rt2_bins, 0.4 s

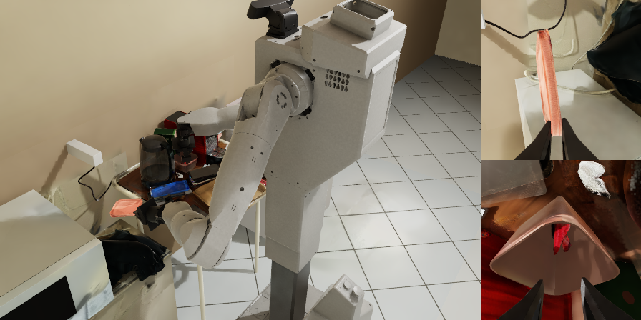R 673 -99 88, 29 -23 -93, 64 77 1, 33. L 441 385 176, 91 4 -41, -41 -2 -91, 10. Base. Head -12 65. Camera -685 1224 1337, 50 -65 -56, -79 -61 0

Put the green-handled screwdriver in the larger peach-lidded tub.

0 90 138 143 140 139 116 150 128 128 128 128 128 128 255 128 128 128 128 128
